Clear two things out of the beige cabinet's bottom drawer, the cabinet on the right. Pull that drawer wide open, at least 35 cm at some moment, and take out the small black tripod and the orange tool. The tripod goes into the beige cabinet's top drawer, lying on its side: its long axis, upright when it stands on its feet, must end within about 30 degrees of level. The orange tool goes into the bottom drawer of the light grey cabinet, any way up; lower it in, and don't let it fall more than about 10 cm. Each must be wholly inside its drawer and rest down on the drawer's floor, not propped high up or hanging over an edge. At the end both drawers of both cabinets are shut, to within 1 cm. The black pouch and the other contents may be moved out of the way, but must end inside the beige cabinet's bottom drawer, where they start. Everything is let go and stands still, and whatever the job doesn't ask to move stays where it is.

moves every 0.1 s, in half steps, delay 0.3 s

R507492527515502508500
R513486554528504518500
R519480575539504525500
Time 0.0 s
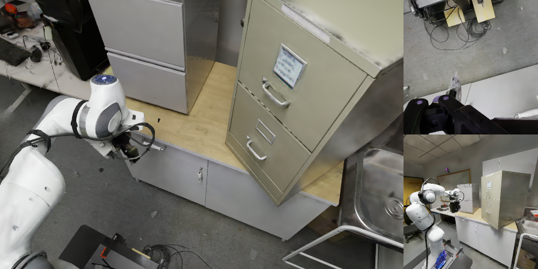C557 R430716365498599484426509566087e404641260

R524476584545504530500
R523474586547506530500
R523474588549506528500
R521474587549506528500
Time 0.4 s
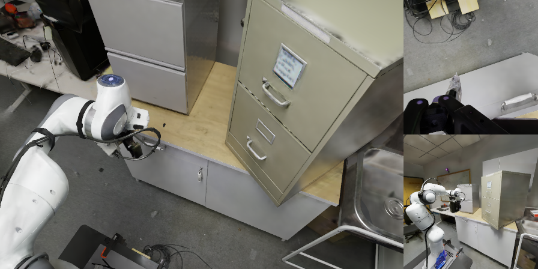C557 R432714372491600496427496568087e405641259

R521474587549504528500
R521474587549504526500
R521474589549506526500
R521474589549506526500
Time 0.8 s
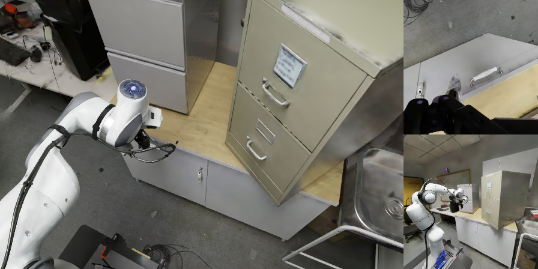C557 R435710386477595521432469566087e407641260

R519472589549508526500
R519472591549508524500
R519470591549508524500
R517470591550508522500
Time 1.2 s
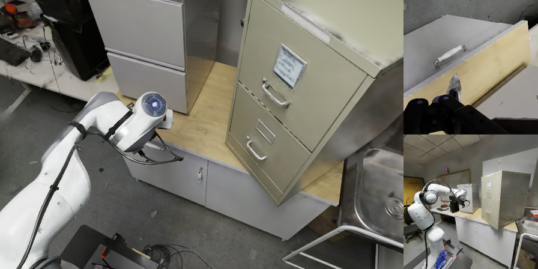C557 R439706400464581547442441556087e409641262

R519470591550510522500
R519468591550512520500
R519466591550512520500
R520464593550514520500
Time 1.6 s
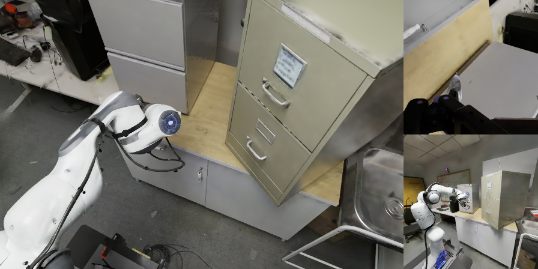C557 R441702412458564565452424544087e412641266

R522462598550514520500
R524460600550516518500
R524462600550516518500
R524462600550516518500
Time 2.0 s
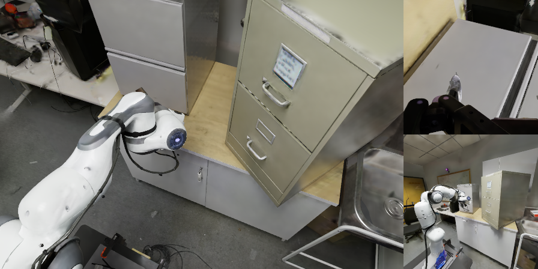C557 R442697425457537582467409523087e415642272

R520462599550516518500
R515468574537510511500
R514470568533510510500
R512466564531510510500
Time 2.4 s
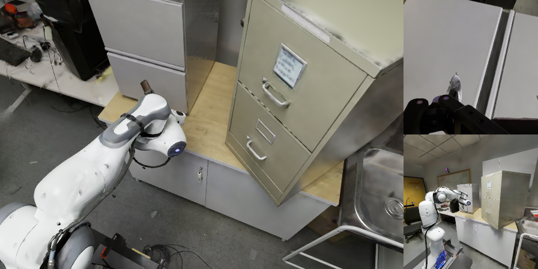C557 R445693437462511592478402503087e418644280

R509464560533510510500
R506472549525508507500
R507478543522506505500
R507478539520506505500
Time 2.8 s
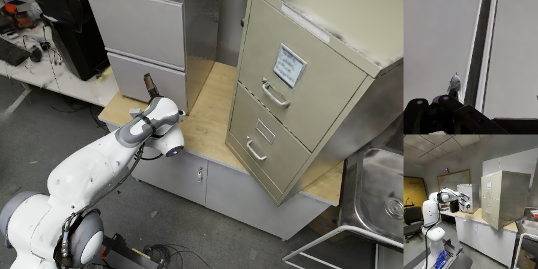C557 R446690444466497594483402491087e420646286

R505476537520506505500
R504478535520506505500
R504480533518506504500
R504482531518506504500
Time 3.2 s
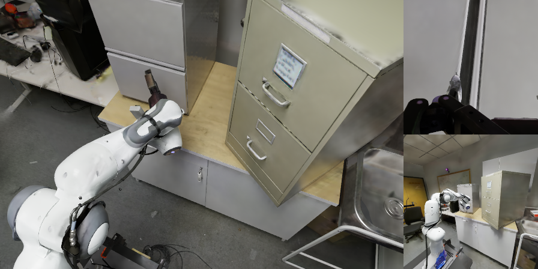C557 R447688449470486595487403482087e421648291

R504482531518506504500
R505482527514504502500
R503484521510502501500
R502486516508502501500
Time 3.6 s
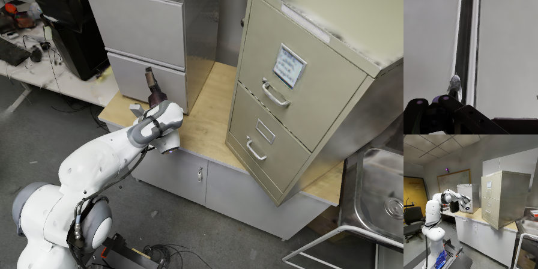C557 R447687452474479594489404476087e422649293

R502484512508502501500
R501486510506500499500
R501486510506500499500
R501490510
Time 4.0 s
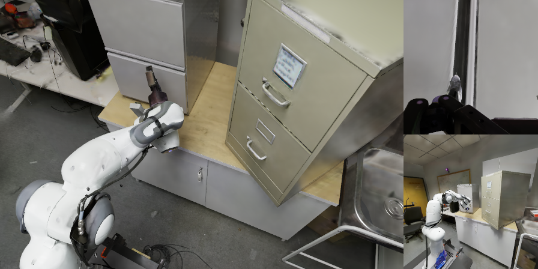C557 R447687454474477594489404474087e422650295

R501494508
R501498504
hold
hold
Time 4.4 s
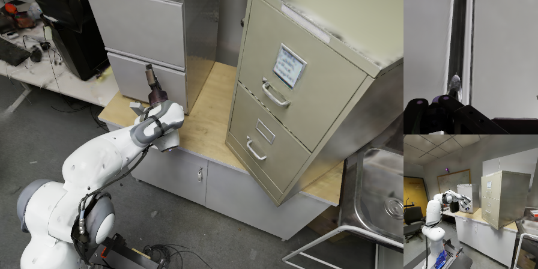C557 R447685455474475593489405472087e423650296

hold
hold
R501498504
R503498508
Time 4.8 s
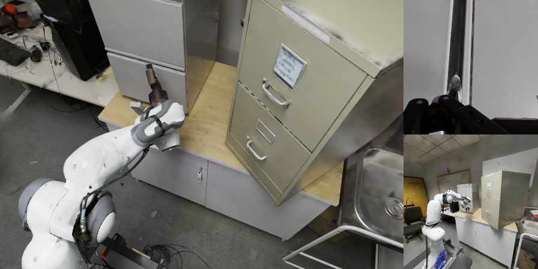C557 R448685455474475593489405471087e423651296

R504498513
R506500517
R505502521
R505502521
R505502521
R505502523
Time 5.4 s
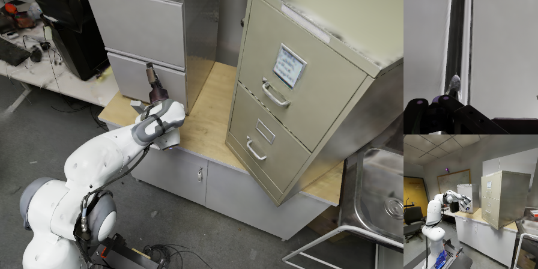C557 R448684457474474593488405470087e423651297

R505502521
R507502523
R507502523
R507502521
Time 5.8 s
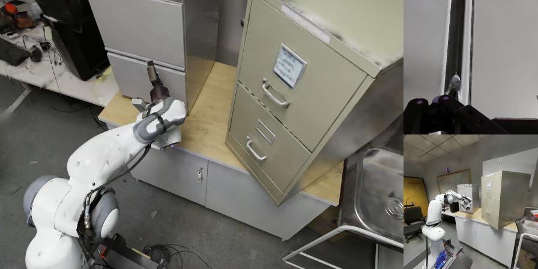C557 R449684459474473593488405470087e424652299

R505504521494498503500
R505504521494498503500
R505506521494498503500
R506506519494498501500
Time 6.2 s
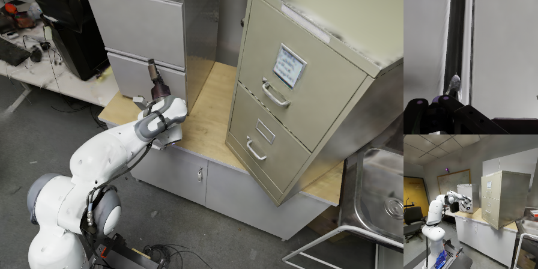C557 R449683461474472593488406469087e425654301

R506508519492498501500
R506506519492498501500
R506506519492498501500
R504506519492498501500
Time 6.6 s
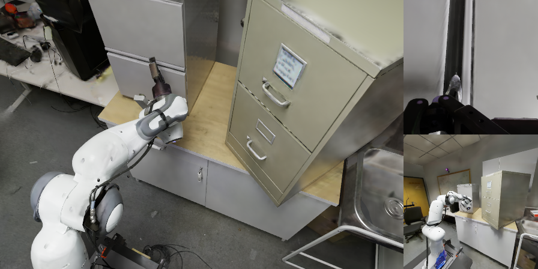C557 R450683463474472592488406468087e425655303

R504508519492498501500
R504508519492498501500
R504508519492498501500
R504508519492498501500
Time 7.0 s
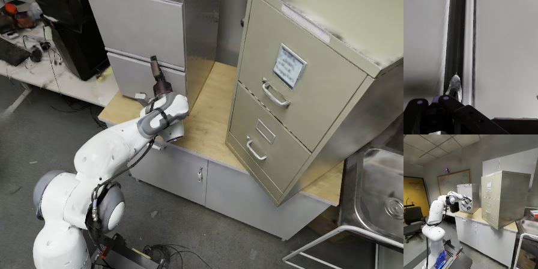C557 R451683465474472592489406468087e426656304

R504508519492498501500
R504508519492498501500
R503508521492498501500
R503508521492498499500
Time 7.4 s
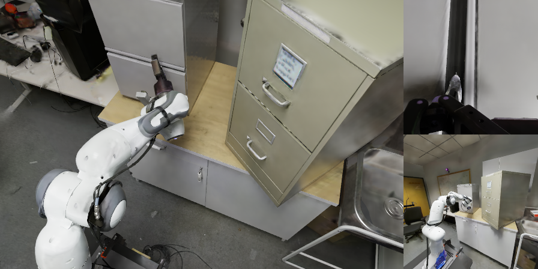C557 R452683467474472592489406468087e426657306

R505510523492498499500
R505510523492498499500
R500500500500500500500
hold
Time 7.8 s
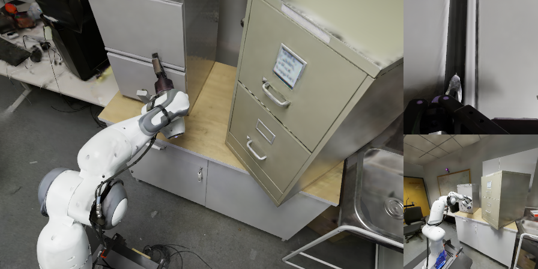C557 R452682468475471592489406468087e426658307

R500500498
R499500496
hold
R499490496496500499500
R497482496492498499500
R497472494492498499500
R495462491492498499500
R495456489492498499500
R494452487492498499500
R492446481
R489440474
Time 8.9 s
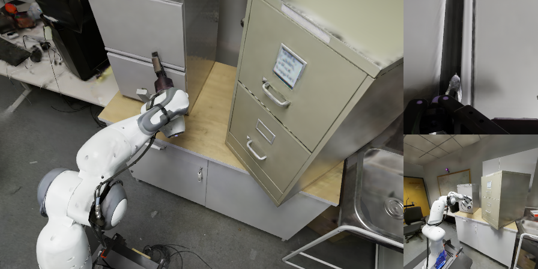C557 R452681468474473593489405469087e426657306

R485440462
R481440447
R471440424
R464440403
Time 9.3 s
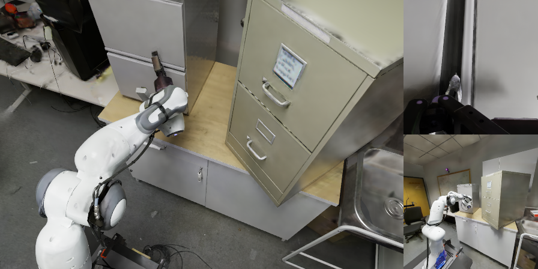C557 R452681469475475594488405472087e425657305

R455440379
R449440364
R453440375504496501500
R450440369506496501500
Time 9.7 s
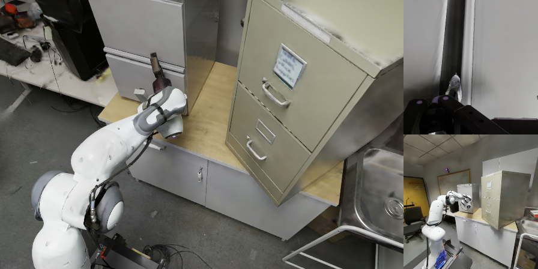C557 R450681464475477594489404474087e424654301

R449440364508496501500
R455438379510496501500
R452438373510496501500
R450438369510496501500
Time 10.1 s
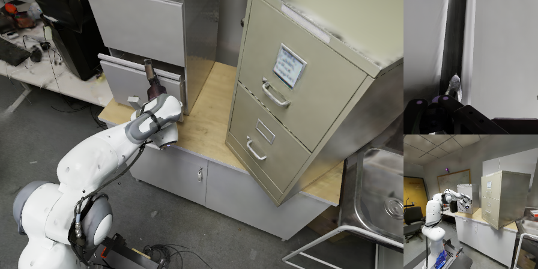C557 R446681453475479595489404476087e421648292

R455438381512496502500
R452438373512496502500
R448438368512498502500
R455438381512498502500
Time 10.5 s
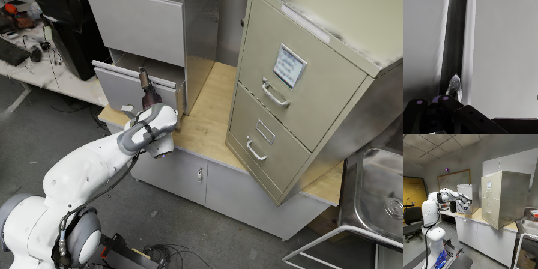C557 R442681442475480595489403477087e417644282

R451438375512498500500
R448438368512496500500
R453438381512496500500
R449436375512496502500
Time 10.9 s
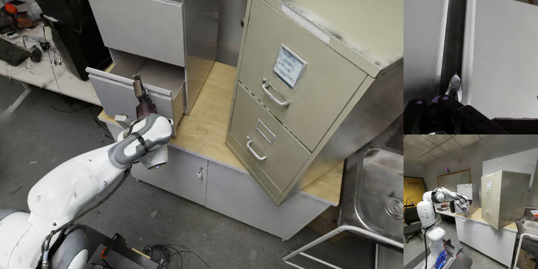C557 R439681432475480595489403477087e414642273

R448436370512496502500
R452436383514496502500
R452436383514496502500
R454436389514496500500
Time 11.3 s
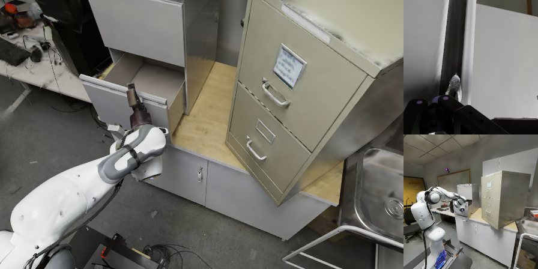C557 R435681422475481595489403477087e411641264

R457436396514496502500
R461436410514496502500
R464436417514496502500
R467436425512496502500
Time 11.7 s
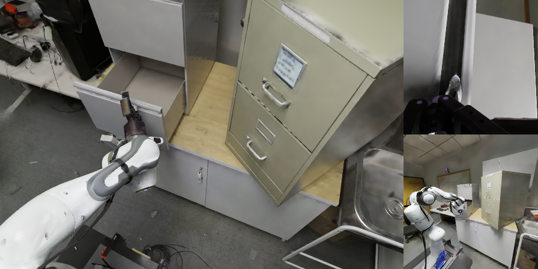C557 R431681411475480595488403477087e407641253

R468436431512496502500
R470436436512496502500
R471436440512496502500
R471436442512496502500
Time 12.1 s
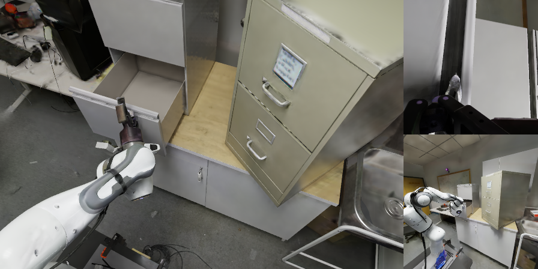C557 R430681406475480595488403477087e405642248

R471436442512496502500
R473434444512496502500
R474434448512496502500
R476434455512496502500
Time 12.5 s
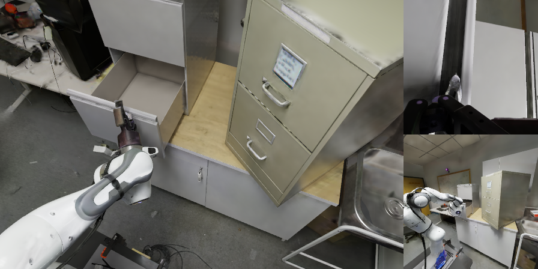C557 R428681403475480595488404476087e403642244

R477434459512496502500
R479434461512496502500
R478434463510496501500
R478434463510496501500
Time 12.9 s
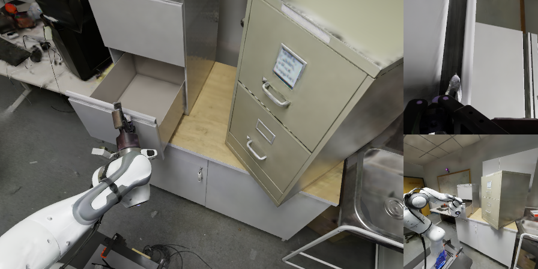C557 R428681401475480595488404476087e403643242

R478434463510496501500
R480434463512496502500
R480434463512496502500
R480434463512496502500
R482452469512496502500
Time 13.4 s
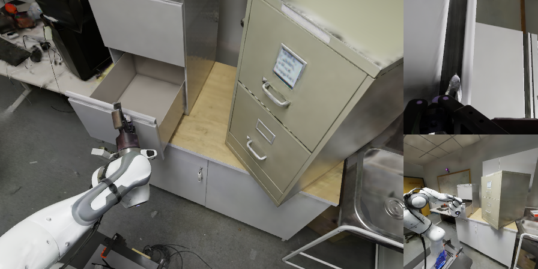C557 R428681401475480595488404476087e402643242

R485470476512496502500
R485486478512496502500
R486502480512496502500
R482510469510496501500
R477516459506496501500
R483516439500502502500
R491514424494506503500
R513506411485518506500
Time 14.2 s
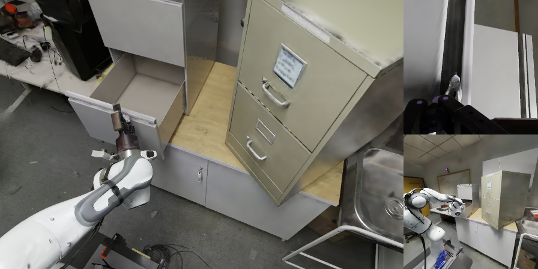C557 R426682400474475593489405472087e402643241

R532502403477526509500
R549498399470532512500
R557494396466534514500
R547498415474528511500
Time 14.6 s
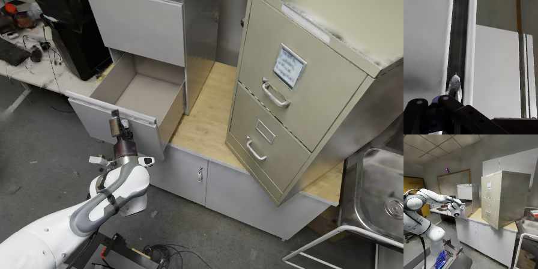C557 R428684393480480596489403477087e399646234

R551502416475526509500
R559512419471524508500
R560518425471522508500e489542440
R568514426473522509500
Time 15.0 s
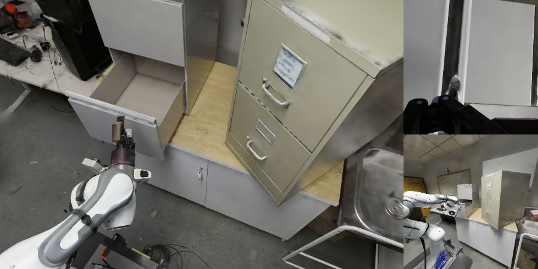C557 R435681383495492600492401491087e393652221

R576510427475522509500
R581508430475522509500
R587510434477522509500
R588510441479520509500
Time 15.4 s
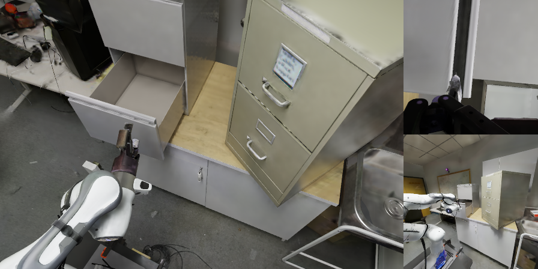C557 R443683375505504600494400505087e391657215

R592514445481518508500
R570510460487514506500
R571514467489512507500
R576518469491512505500
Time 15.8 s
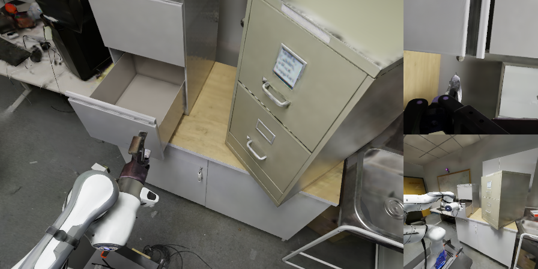C557 R457684366516518597499402518087e398659209

R589522469491514505500e522500499
R570522475494512503500
R575526479492512503500
R585530483492512503500
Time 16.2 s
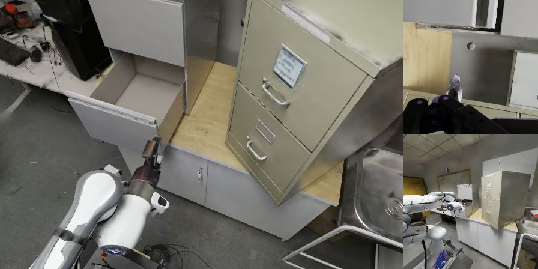C557 R467686363519522596502402522087e405660207

R601534485492512503500
R586528489494510501500
R587530495494508499500
R591530497496506499500
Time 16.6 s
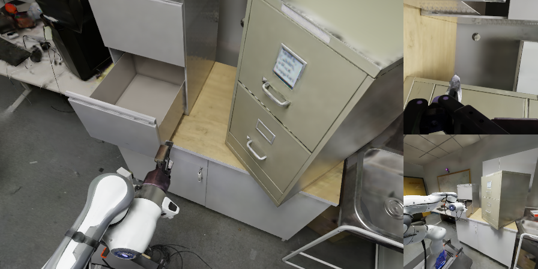C557 R476689360523524594505403524087e407659208

R601534497496508499500
R585528497498506500500
R587530499498506500500
R591530501498506500500e512462564
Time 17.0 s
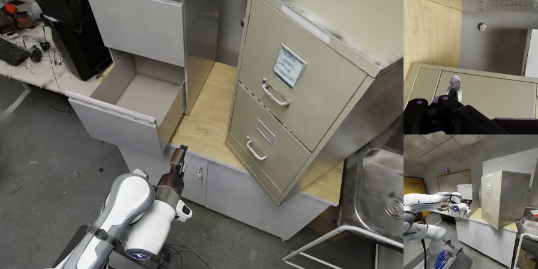C557 R487693359526526593506404526087e410656213

R599534500498506500500e515460572
R585530499498506500500
R587534499498506500500
R591536499
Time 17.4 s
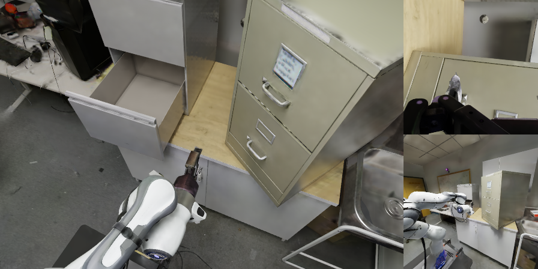C557 R500697359528527592507404526087e413651220

R599540498500506500500
R583534498
R585536501
R586536503
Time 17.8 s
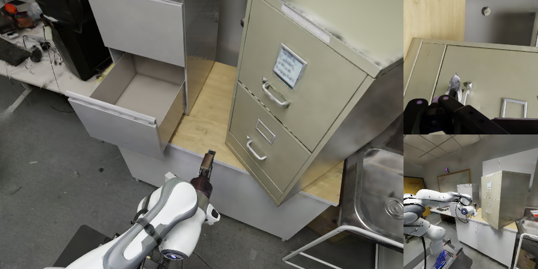C557 R511701359530526592508404525087e415648228

R595538502500504500500
R578534502
R574534503
R566532506
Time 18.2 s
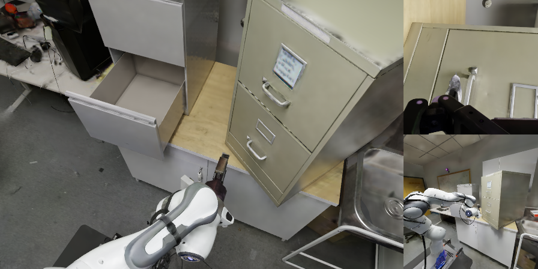C557 R521705358531526591508403525087e418645236

R562530506
R558528503498504502500
R550526502
R540522501
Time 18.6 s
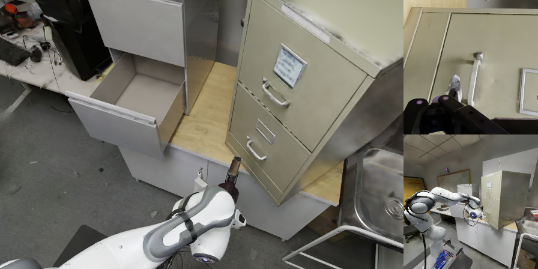C557 R532709358532525591508403524087e422643247

R532518500
R528516500
R527514497
R525514497
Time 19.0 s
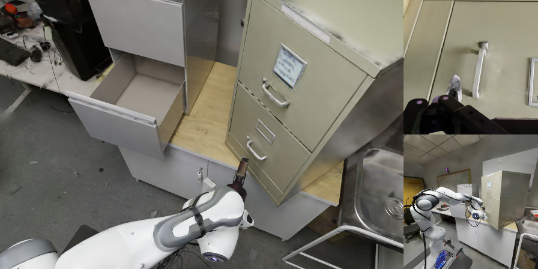C557 R538711359533526591508403525087e424642254

R525516497
R521514497
R514512498
R508510497
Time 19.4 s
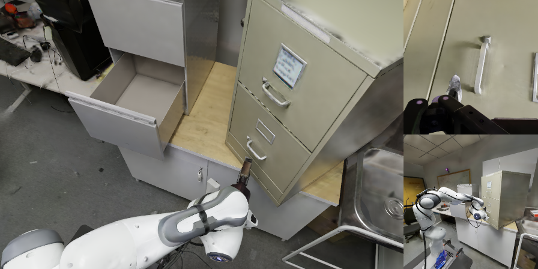C557 R541712359533526591507403525087e425642258

R506508497
R504506497
R503506494501502504500
R502504496
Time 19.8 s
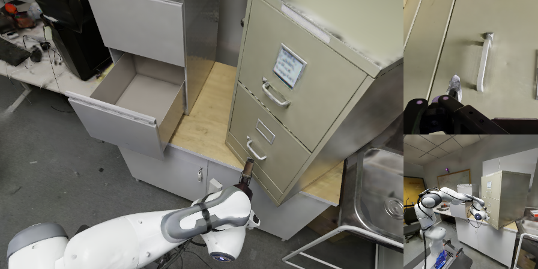C557 R542713359533526591507404525087e426643260

R500504498
hold
hold
hold
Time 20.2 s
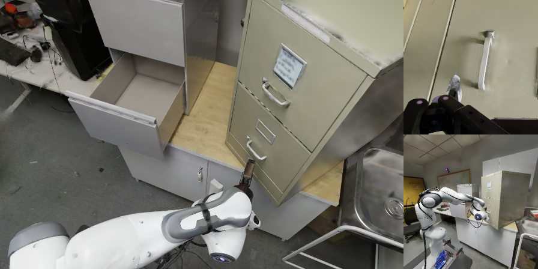C557 R543714358534526590508403525087e426643261

hold
hold
R509508521500502500481
R519516545500502500481
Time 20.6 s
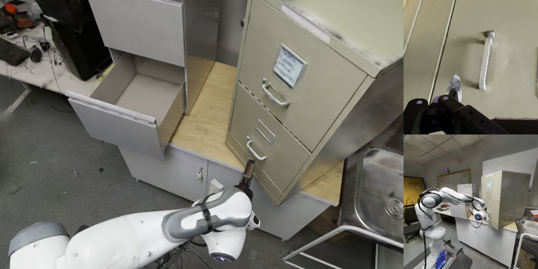C557 R543714359534526590509404525087e426643261

R526524564500502500464
R533530575496502498474
R529528556494502497483
R530526552494502497487
